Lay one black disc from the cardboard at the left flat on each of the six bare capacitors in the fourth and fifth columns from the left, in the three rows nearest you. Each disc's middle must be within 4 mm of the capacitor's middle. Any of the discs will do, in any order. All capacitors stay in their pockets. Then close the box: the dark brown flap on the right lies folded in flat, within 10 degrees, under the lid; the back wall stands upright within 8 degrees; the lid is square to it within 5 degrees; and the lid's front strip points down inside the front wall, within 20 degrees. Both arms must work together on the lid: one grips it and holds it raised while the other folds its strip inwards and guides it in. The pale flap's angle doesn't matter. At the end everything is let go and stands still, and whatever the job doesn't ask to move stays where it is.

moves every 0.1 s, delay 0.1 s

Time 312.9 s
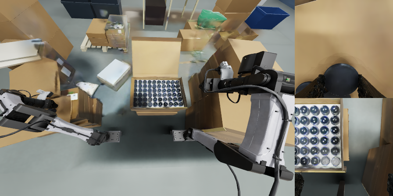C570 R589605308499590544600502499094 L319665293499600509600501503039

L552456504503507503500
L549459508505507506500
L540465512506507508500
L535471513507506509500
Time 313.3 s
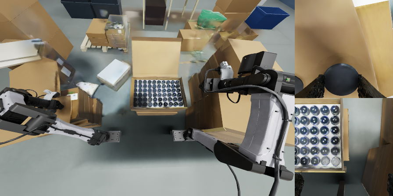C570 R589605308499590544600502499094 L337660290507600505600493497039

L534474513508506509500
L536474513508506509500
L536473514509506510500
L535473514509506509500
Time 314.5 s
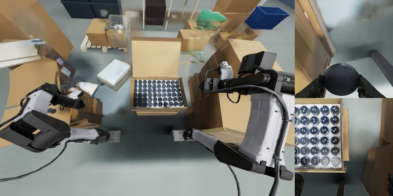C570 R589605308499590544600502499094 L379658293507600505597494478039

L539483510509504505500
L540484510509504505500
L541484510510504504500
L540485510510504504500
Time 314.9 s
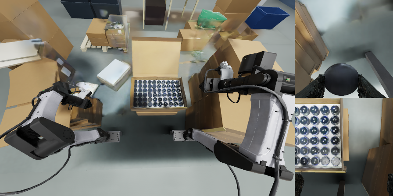C570 R589605308499590544600502499094 L393657293507600505596495472039

L540485510510504504500
L541486510510503503500
L541486509510503503500
L541487509510503503500
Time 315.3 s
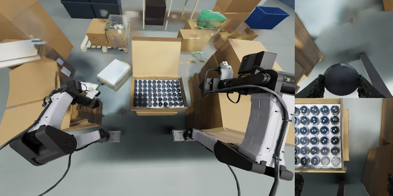C570 R589605308499590544600502499094 L407657294507600505594495466039

L541487509510502503500
L540487510510502502500
L539487509510502502500
L539487510510502502500
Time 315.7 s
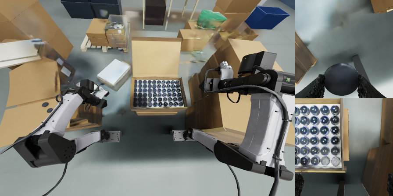C570 R589605308499590544600502499094 L422657295508600505591495460039

L539488509510502502500
L540488510511501502500
L540488511511501501500
L539488511511501501500
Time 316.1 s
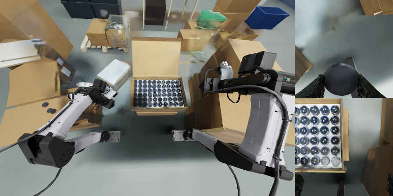C570 R589605308499590544600502499094 L436657294508600505589496454039

L540488513510501500500
L542488515510502500500
L544486518511502499500
L545484519512502498500
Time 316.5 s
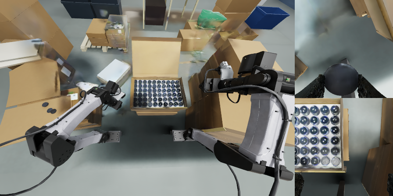C570 R589605308499590544600502499094 L449659293507600503586496450039

L546483519513502497500
L546483519512502497500
L548483519512502496500
L549483519512503496500
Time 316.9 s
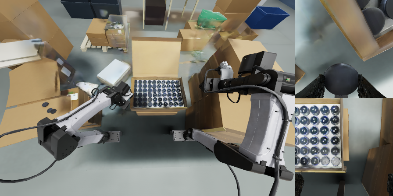C570 R589605308499590544600502499094 L463659294506600504584497445039

L549483517512503496500
L550483517511503495500
L551483516511503495500
L550482516511503495500
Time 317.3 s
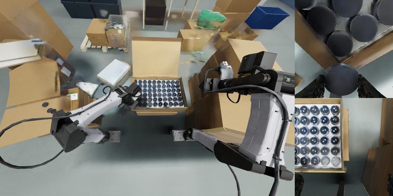C570 R589605308499590544600502499094 L477660295506600505581498441039

L551482515510504495500
L552481514510504494500
L551481514510504494500
L550482511509505495500
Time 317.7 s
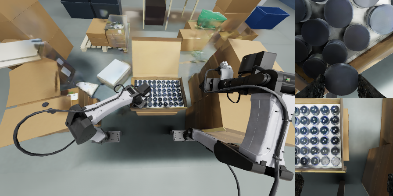C570 R589605308499590544600502499094 L491661297508599507578498437039

L551482511509505495500
L549482509508505496500
L546487507507505496500
L542490506507504496500
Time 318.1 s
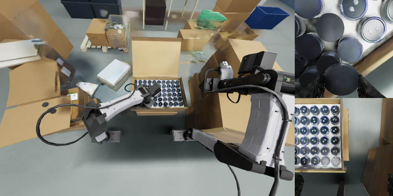C570 R589605308499590544600502499094 L507661299511599509574498433039

L536492506507504497500
L529490506507503497500
L522491506507502496500
L516492506507502495500
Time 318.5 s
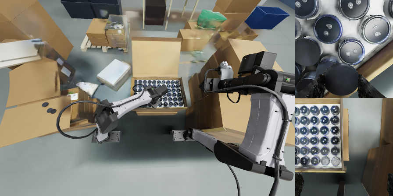C570 R589605308499590544600502499094 L516665299511599508572498430039

L515493507508501495500
L515495507508501495500
L514497507508502495500
L513496506507502495500
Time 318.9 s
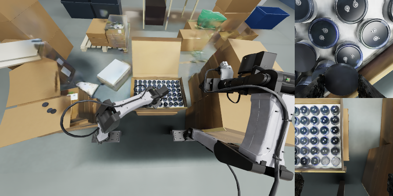C570 R589605308499590544600502499094 L518667299511599509571498430039

L512495506507501495500
L512494506507501495500
L511495506507501495500
L511494506507502495500
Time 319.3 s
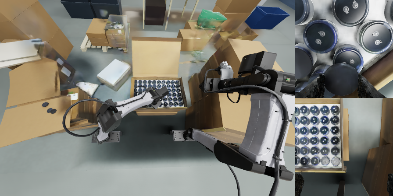C570 R589605308499590544600502499094 L518670300512599509571498430039

L511492506507502495500
L511489506507502495500
L511488506507502495500
L510488505507502496500
